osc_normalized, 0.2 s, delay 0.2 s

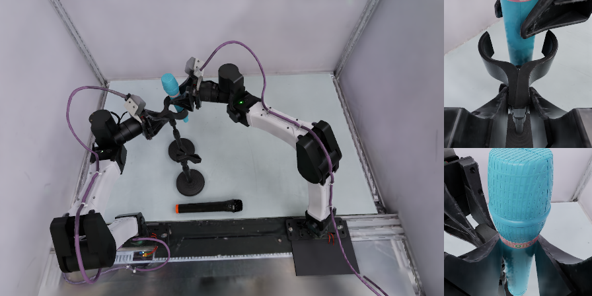R 364 152 318, 16 99 1, 98 -16 8, 34. L 328 197 259, 64 -77 -6, -77 -64 1, 19. Camera -181 15 937, 49 -1 -87, -4 -100 -1

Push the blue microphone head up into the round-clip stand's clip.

[0.000, 0.002, 0.001, -0.002, -0.002, 0.004, 1.00, 0.000, 0.000, -0.005, 0.000, 0.000, 0.000, 1.00]
